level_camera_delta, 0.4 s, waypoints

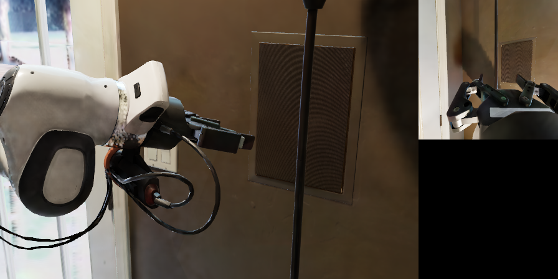R 41 210 711, 81 29 51, -53 -2 85, 90. Camera 1591, 0 29 96, 100 0 0

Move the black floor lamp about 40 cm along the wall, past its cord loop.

R529448543517493470500
